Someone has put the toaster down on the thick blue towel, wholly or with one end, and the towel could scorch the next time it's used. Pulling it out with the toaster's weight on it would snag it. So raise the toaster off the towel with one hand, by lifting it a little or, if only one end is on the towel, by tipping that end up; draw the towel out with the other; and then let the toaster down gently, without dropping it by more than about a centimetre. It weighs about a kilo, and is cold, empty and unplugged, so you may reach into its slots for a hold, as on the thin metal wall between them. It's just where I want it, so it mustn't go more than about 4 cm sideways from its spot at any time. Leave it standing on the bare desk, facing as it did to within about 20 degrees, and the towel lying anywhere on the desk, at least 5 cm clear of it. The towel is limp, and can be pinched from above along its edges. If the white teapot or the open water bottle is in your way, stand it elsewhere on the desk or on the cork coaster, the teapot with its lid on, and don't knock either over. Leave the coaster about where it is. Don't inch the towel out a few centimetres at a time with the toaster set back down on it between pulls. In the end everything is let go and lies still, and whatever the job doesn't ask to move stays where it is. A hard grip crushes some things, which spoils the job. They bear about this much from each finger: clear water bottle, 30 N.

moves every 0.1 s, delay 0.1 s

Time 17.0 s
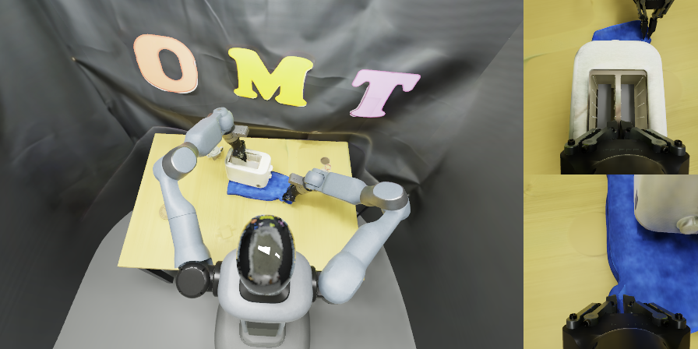C561 R522844401457590509522500598009e610724344 L476806436529595491473499404005e423699365

R516496466
R513498470
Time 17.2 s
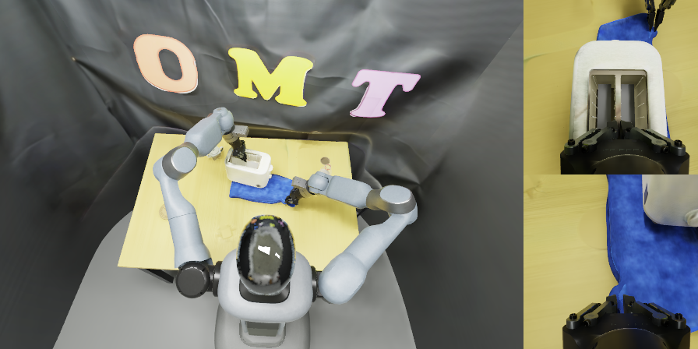C561 R525842396457590510522500598009e614723339 L476806436529595491473499404005e423699365

R513498471499498500492
R515499469
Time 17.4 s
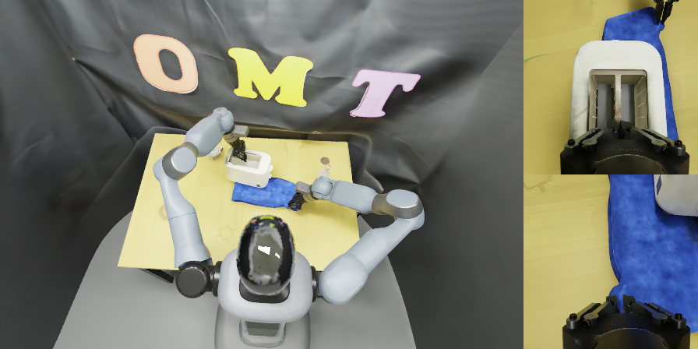C561 R528842390457590509521500598009e618722335 L477806436529595491473499404005e423699365

R515500470
R514499469500498500492
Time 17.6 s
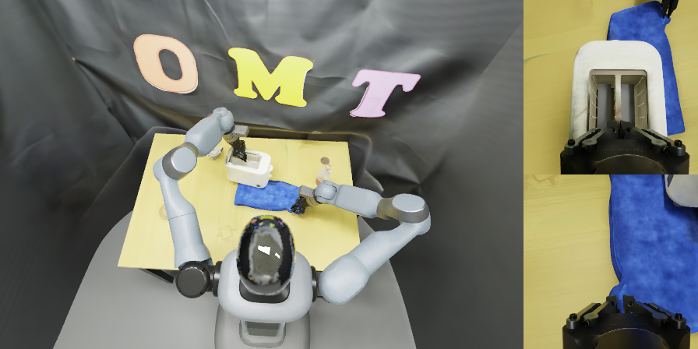C561 R532842384457590509520500598009e621721330 L477806436529595491473499404005e423699365

R516498469500497500492
R515499471
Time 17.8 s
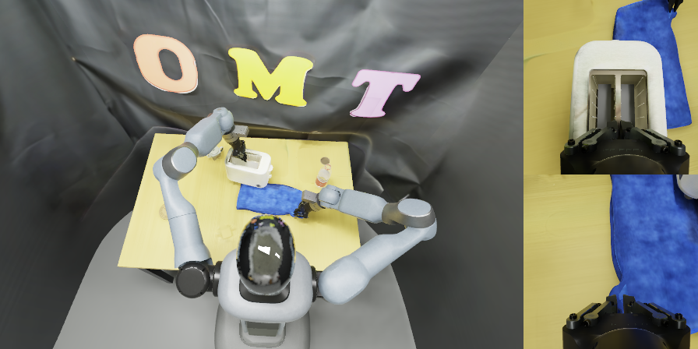C561 R536842378457590508519500598009e624721326 L477806436529595491473499404005e423699365

R515499471500498501492
R516499469500497501492
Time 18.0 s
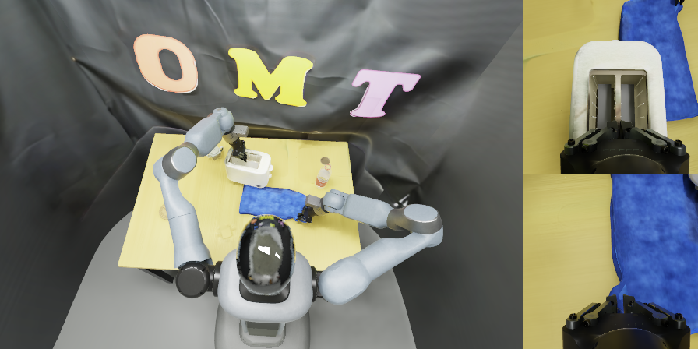C561 R539842373457590508518500598009e628720320 L477806436529595491473499404005e423699365

R515500471
R515498473500497500492
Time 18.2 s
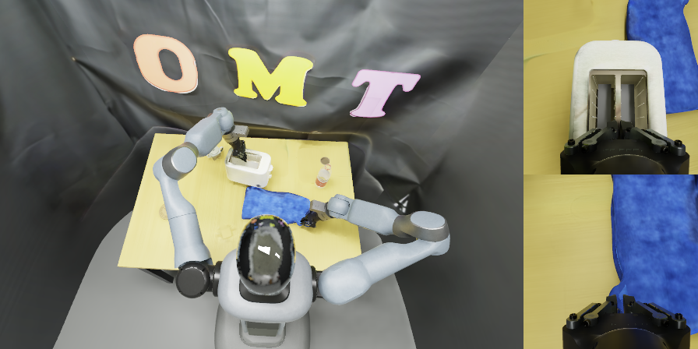C561 R543842367457590507516500599009e630720314 L477806436529595491473499404005e423699365

R518498470500496500492
R516499472
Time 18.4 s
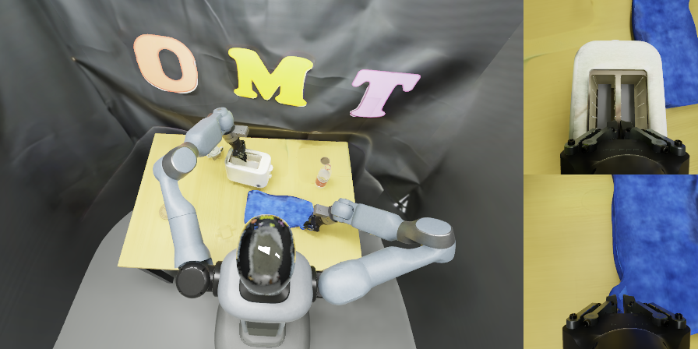C561 R547842362457590506514500599009e633720308 L477806436529595491473499404005e423699365

R515500474499497501492
R515501475500496501492
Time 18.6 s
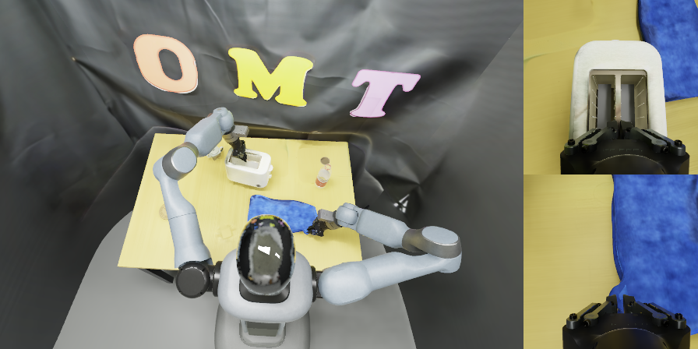C561 R551842356457590505512500599009e635720300 L477806436529595491473499404005e423699365

R515502478e506508466
R509500485500499500492
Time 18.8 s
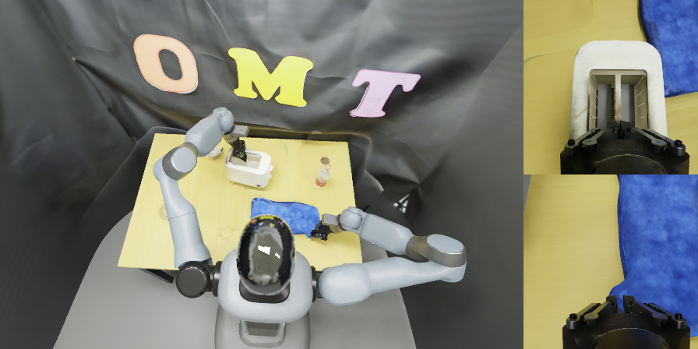C561 R554843351457590504509500600009e636721294 L477806436529595491473499404005e423699365

R506501489
R506502490500498501492
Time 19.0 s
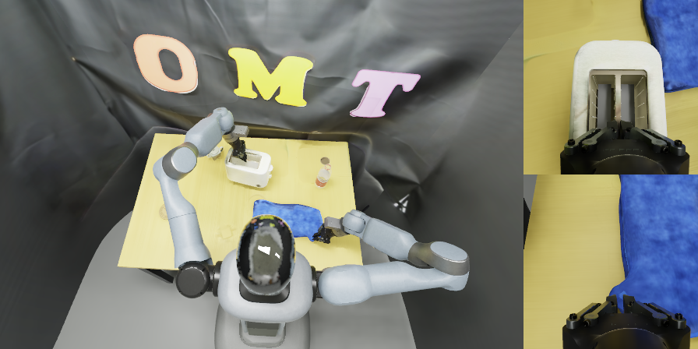C561 R556843348457590504508500600009e637723289 L477806436529595491473499404005e423699365

R506502489
R506502492500499500492
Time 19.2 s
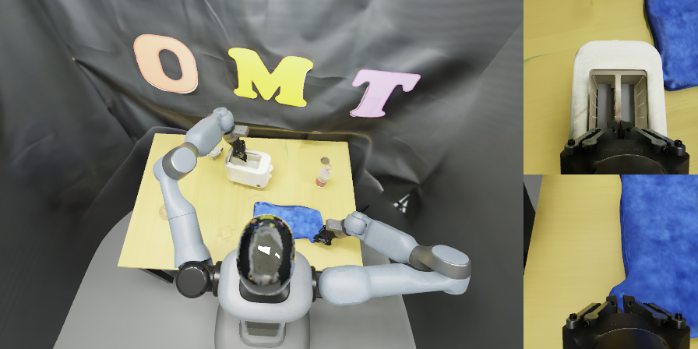C561 R558844346456590503507500600009e637723286 L477806436529595491473499404005e423699365

R505502494
R503501495
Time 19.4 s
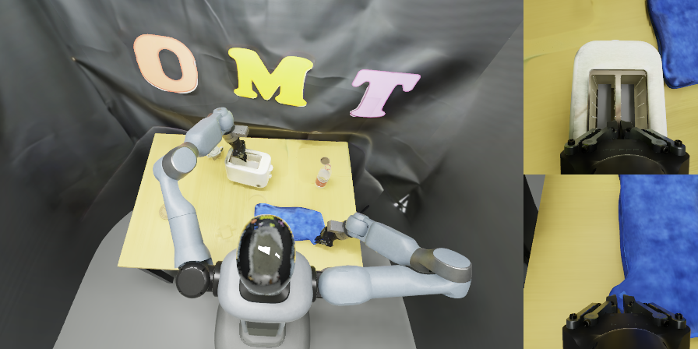C561 R559844345456590503507500600009e637723285 L477806436529595491473499404005e423699365

R503501494500499500492
R504501494
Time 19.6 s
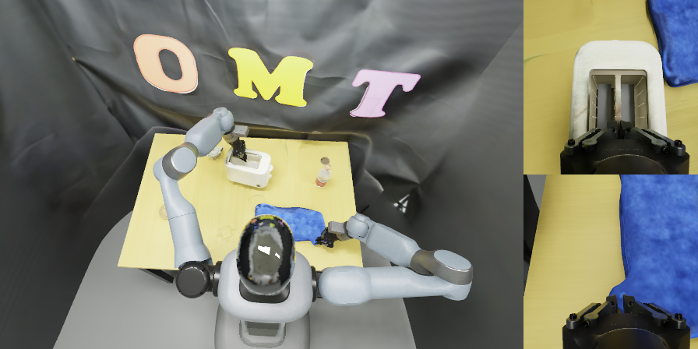C561 R560844344456590503506500600009e637724283 L477806436529595491473499404005e423699365

R503502494
R502501496
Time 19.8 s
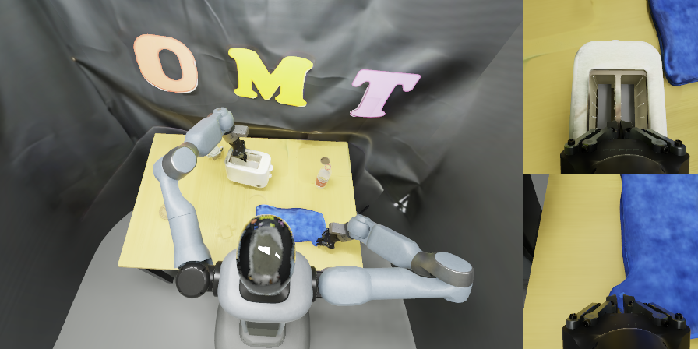C561 R560845343456590503506500600009e637724282 L477806436529595491473499404005e423699365

R500500498
hold
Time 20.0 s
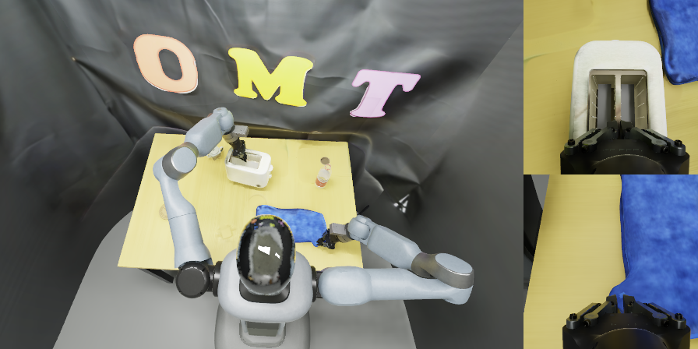C561 R561845343456590503506500600009e638724281 L477806436529595491473499404005e423699365

hold
hold
R499500499500499500540 L500504500
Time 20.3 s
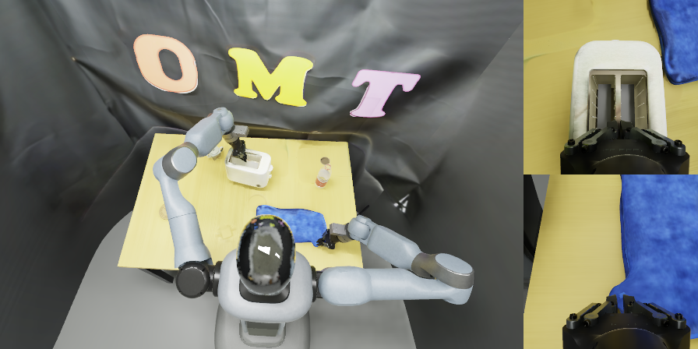C561 R561845342456590503506500600009e638724281 L477806436529595491473499404005e423699365

R500500499500499500540 L500509500
R500500499500499500534 L499516500
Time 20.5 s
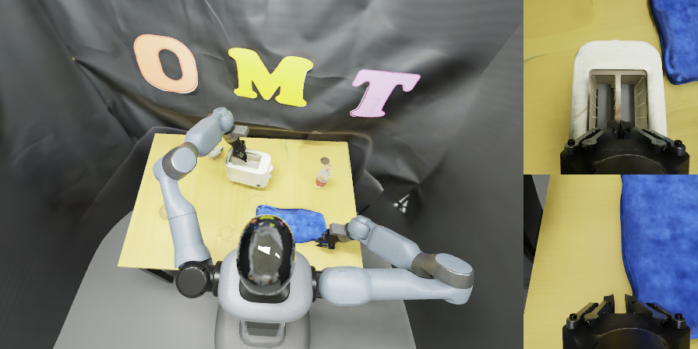C561 R560845342456590503506500600025e638724281 L477806436529595491473499404005e423699366

R500500500500500500515 L499522499
R500494500500500500505 L498522498
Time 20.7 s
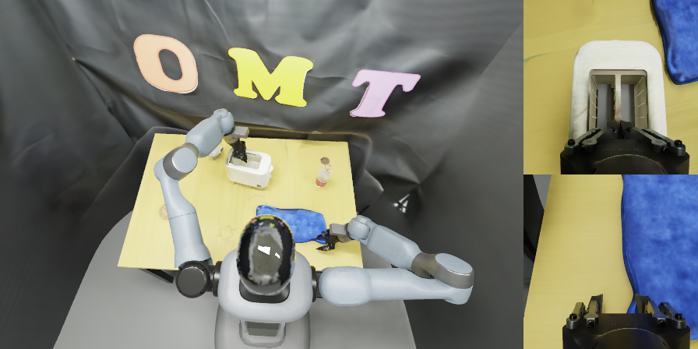C561 R560845342456590502505500600047e638724281 L477809436529595491473499404005e423701366

R500489500 L498519499
R503477502 L498515499
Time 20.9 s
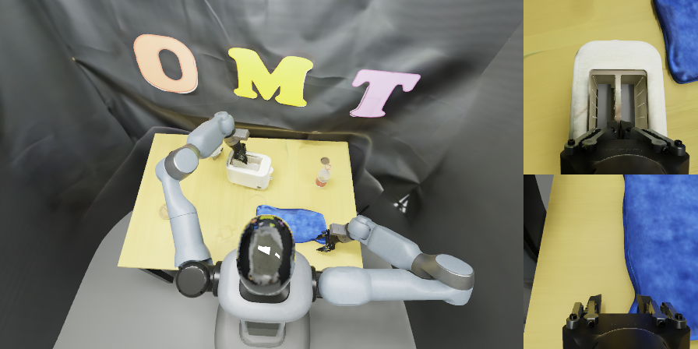C561 R560844341456590502505501600050e638725279 L477813436529595491473499404005e424703367

R506467502 L498513499
R504474504 L498509499
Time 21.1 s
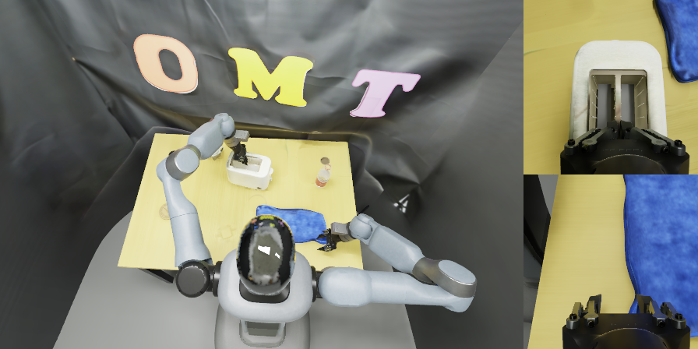C561 R561838341456590501505501600050e637726275 L477815436529595491473499404005e424704367

R505475504 L498508499
R509470501 L498508499e495509501
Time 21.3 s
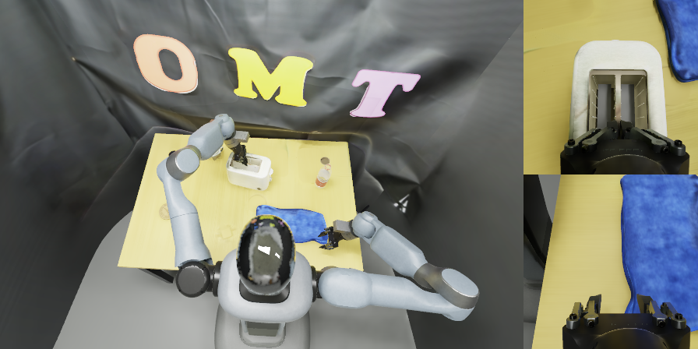C561 R562833341456590501505501600050e637728269 L477816436529595491473499404005e424705368

R508476504 L498508499e495509501
R505485503 L498505498
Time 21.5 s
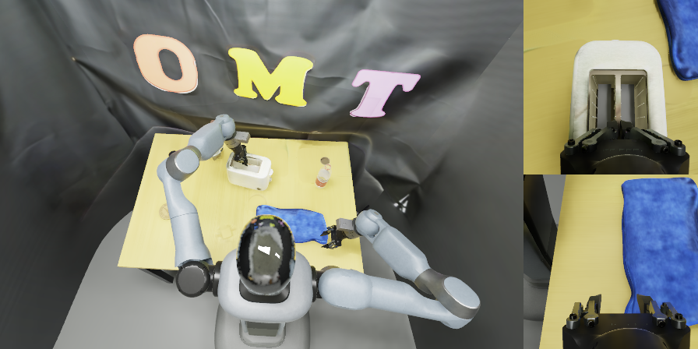C561 R564828341456590501505501600050e636730264 L477817436529595491472500404005e424706368

R504488501 L498503499
R503492502e500498498 L498503499500500501522
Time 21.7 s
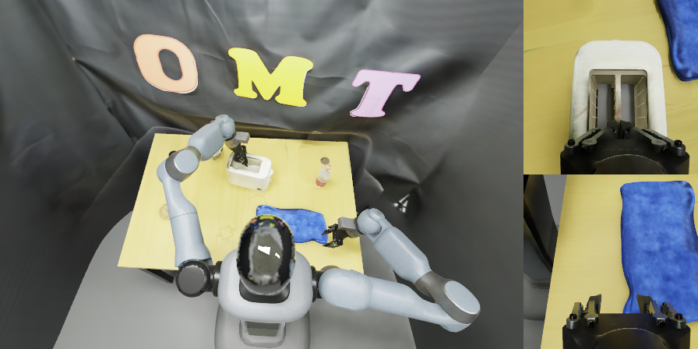C561 R565824341456590502505501600050e636730262 L477817436529595491473499404005e423707368

R502497502e500496501 L497503499500500501522
L497504498500500501517
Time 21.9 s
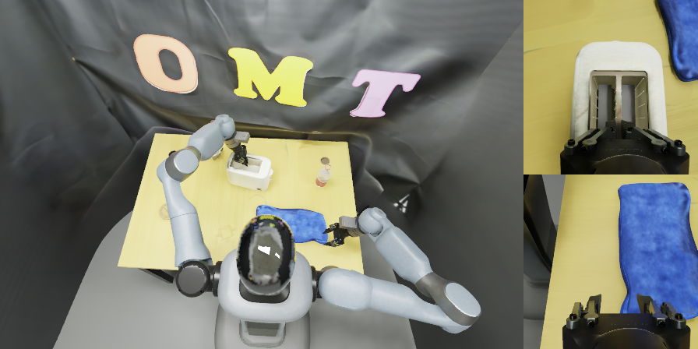C561 R566823342456590502505500600050e635730262 L478817437529595492473500404014e423706368

L496507496499500501505
L496506496
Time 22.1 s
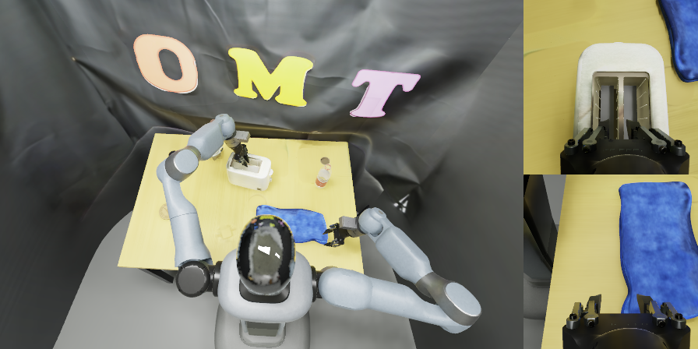C561 R566824342456590502505500600050e636730262 L478816437530595492473501404024e423706368

L497505497
L499503498
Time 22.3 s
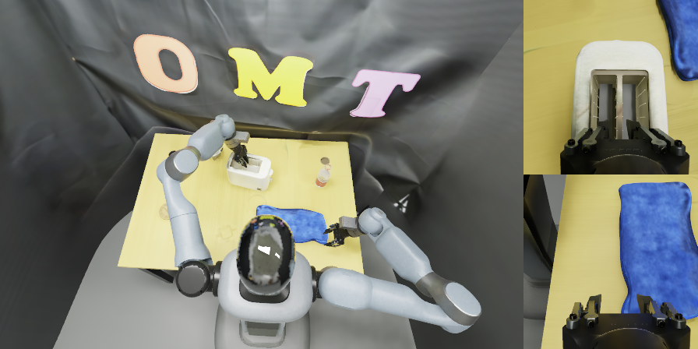C561 R566823342456590502505500600050e636730262 L477817437529595492473500404025e423706368

L498497499
L497491500
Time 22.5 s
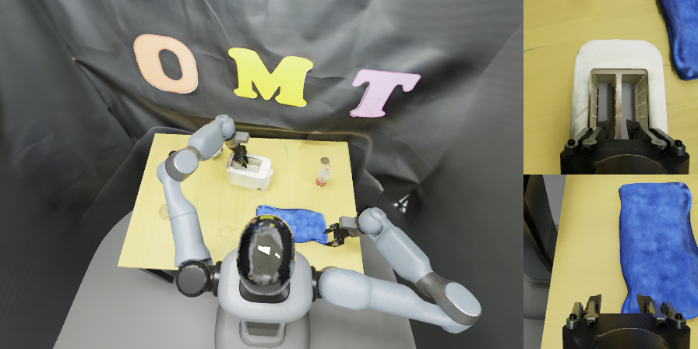C561 R565823342456590502505500600050e636730262 L477817436529595491473500404025e423706368

L493480502
L491470504
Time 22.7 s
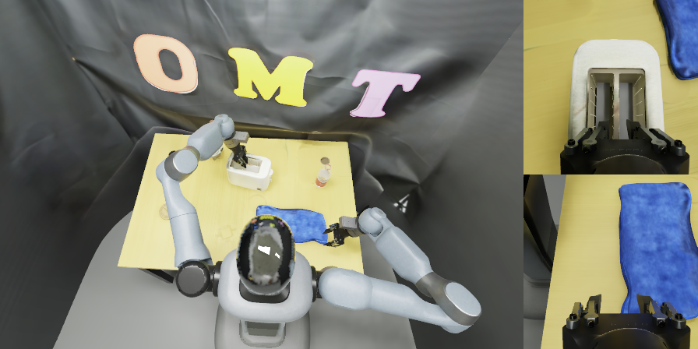C561 R565823342456590502505500600050e636730262 L476816436529595491473499404025e422705367

L486467507
L484470507
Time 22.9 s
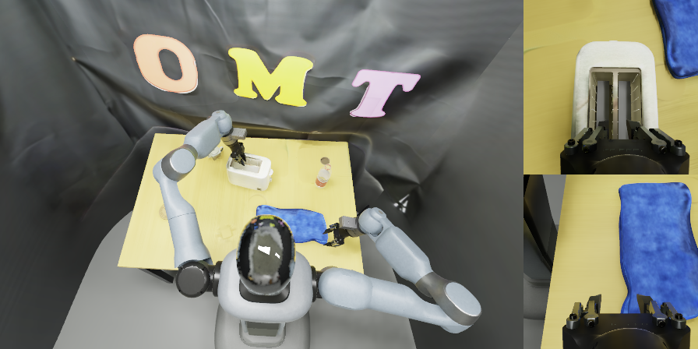C561 R565823342456590502505500600050e636730262 L473808436528595490472499404025e421702366

L484474508
L491485506
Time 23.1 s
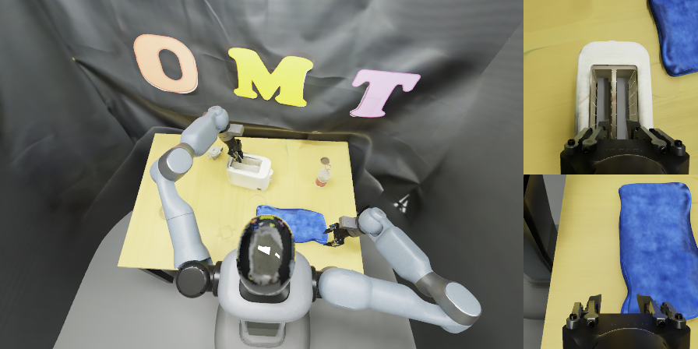C561 R565823342456590502505500600050e636730262 L469803438529595490472499404025e419700365

L493488505
L491488504
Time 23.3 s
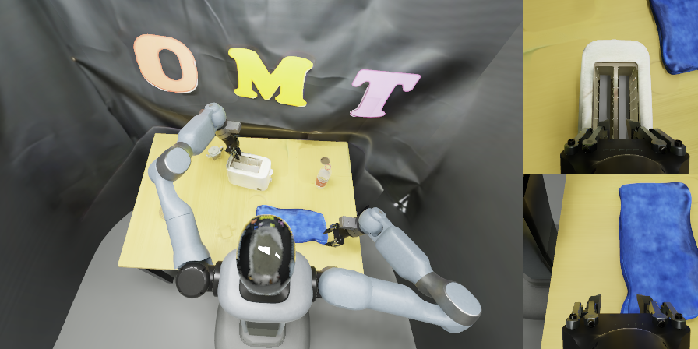C561 R565823342456590502505500600050e636730262 L468802438529595491473499404025e419700364

L490486506
L491488505
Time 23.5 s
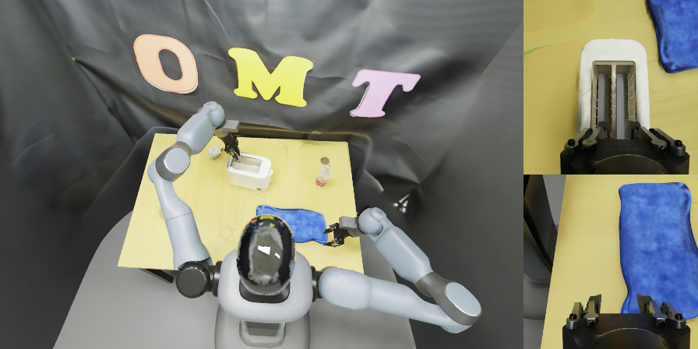C561 R565823342456590502505500600050e636730262 L467800438529595490472499404025e418699364

L494491504
L495492504
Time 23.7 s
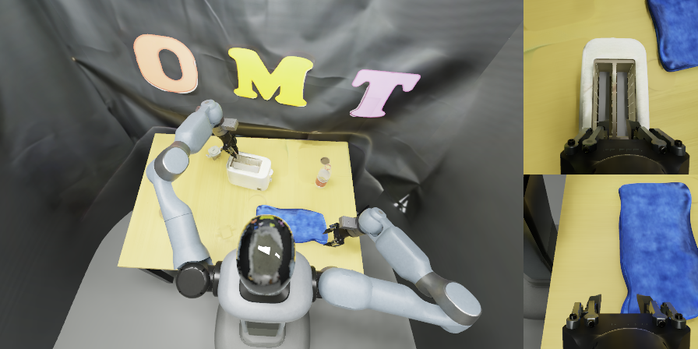C561 R565823342456590502505500600050e636730262 L465798439529595491473499404025e418699364

L497494503
L497494503
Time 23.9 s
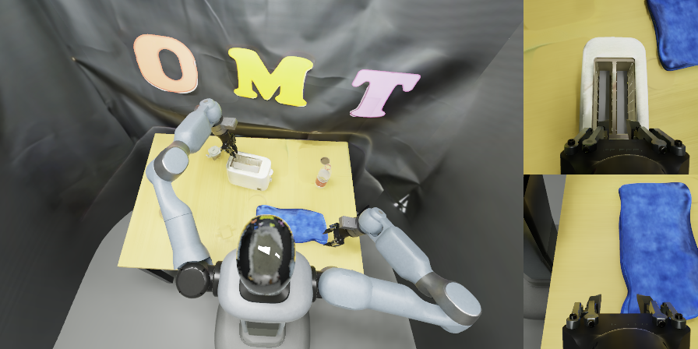C561 R565823342456590502505500600050e636730262 L464797439529595491473499404025e418698363

L496494503
L495493503
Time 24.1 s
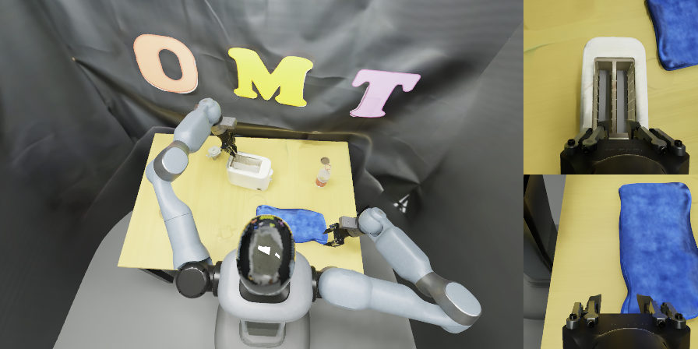C561 R565823342456590502505500600050e636730262 L464796439529595491473499404025e418698363

L495493503e504493499
L497495503e505494499
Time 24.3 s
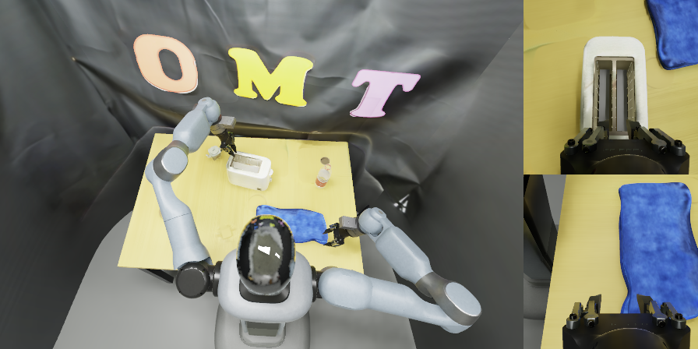C561 R565823342456590502505500600050e636730262 L462795439529595490473499404025e418697363

L499497503
L502497502
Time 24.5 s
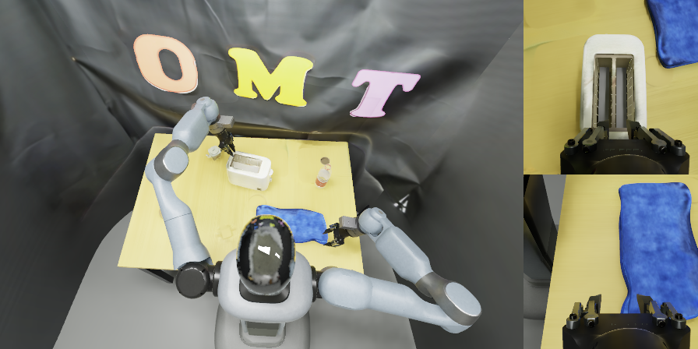C561 R565823342456590502505500600050e636730262 L462795440528595491473499404025e418697363

L502497502
L502497502
L502498502
L502498501
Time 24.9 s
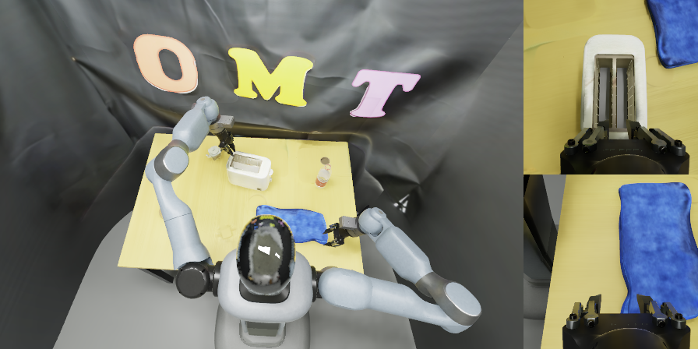C561 R565823342456590502505500600050e636730262 L462795440529595491473499404025e418697363

hold
hold
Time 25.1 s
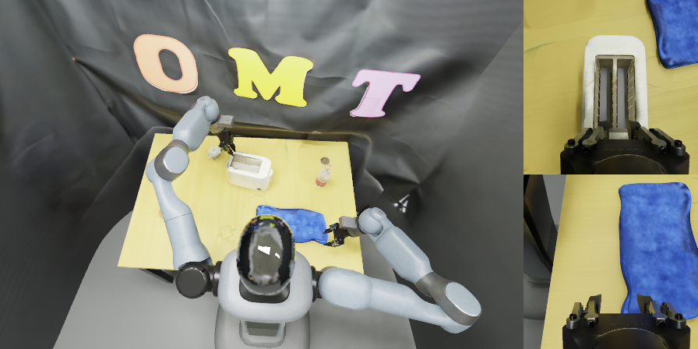C561 R565823342456590502505500600050e636730262 L462794440529595491473499404025e418697363

hold
hold
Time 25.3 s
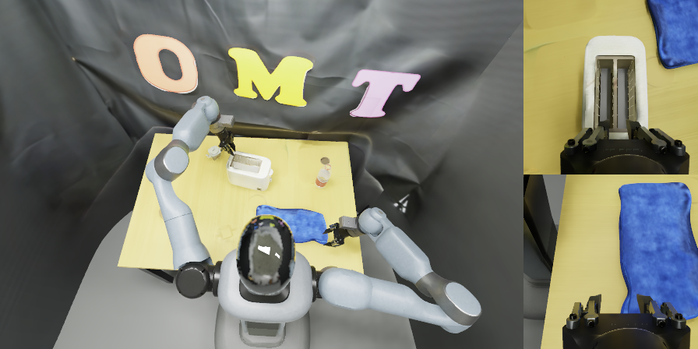C561 R565823342456590502505500600050e636730262 L462794440529595491473499404025e418696363

hold
hold
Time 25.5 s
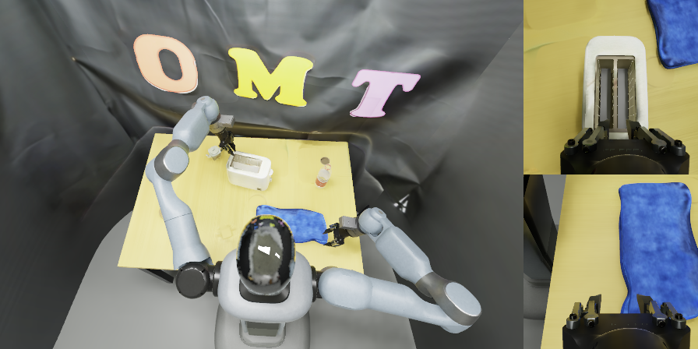C561 R565823342456590502505500600050e636730262 L462794440529595491473499404025e418696363

hold
hold
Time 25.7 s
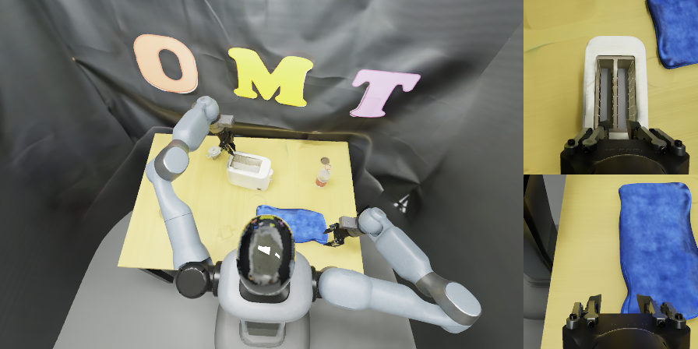C561 R565823342456590502505500600050e636730262 L462794440529595491473499404025e418696363

hold
hold
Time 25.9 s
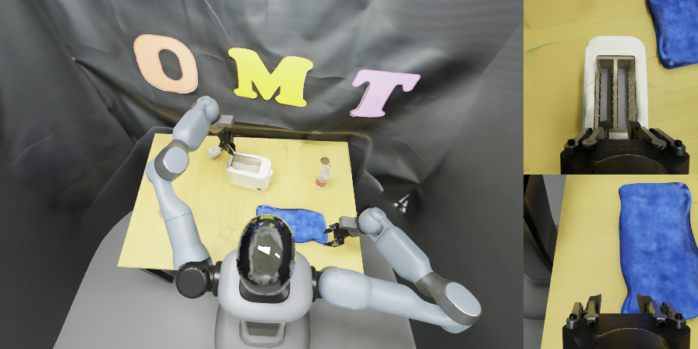C561 R565823342456590502505500600050e636730262 L462794440529595491473499404025e418696363

hold
hold
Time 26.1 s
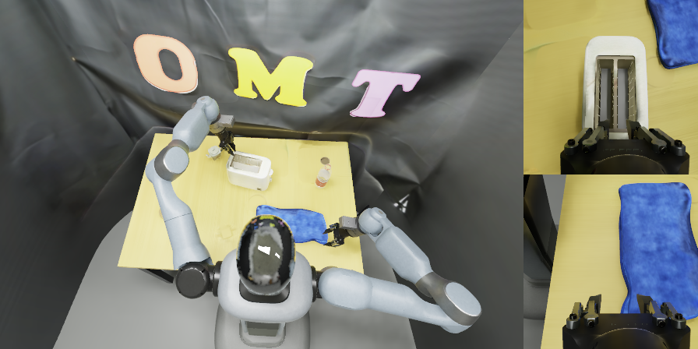C561 R565823342456590502505500600050e636730262 L462794440529595491473499404025e418696363

hold
hold
